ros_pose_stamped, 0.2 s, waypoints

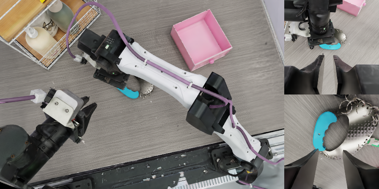R 336 25 68, 7 10 -99, 83 -56 0, 50. L 237 116 271, 63 -67 -40, -73 -68 0, 16. Camera 141 5 764, 18 -4 -98, -22 -98 0
right_pose: {position: {x: 0.3364, y: 0.0248, z: 0.0684}, orientation: {x: -0.882, y: -0.468, z: -0.053, w: 0.029}}
right_gripper: {position: 0.0496}
left_pose: {position: {x: 0.2372, y: 0.1159, z: 0.2712}, orientation: {x: 0.767, y: -0.332, z: 0.503, w: 0.219}}
left_gripper: {position: 0.0158}

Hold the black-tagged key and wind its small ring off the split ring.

right_pose: {position: {x: 0.3232, y: 0.0291, z: 0.0679}, orientation: {x: -0.921, y: -0.387, z: -0.035, w: 0.020}}
right_gripper: {position: 0.0507}
left_pose: {position: {x: 0.2371, y: 0.1158, z: 0.2712}, orientation: {x: 0.767, y: -0.332, z: 0.503, w: 0.220}}
left_gripper: {position: 0.0166}
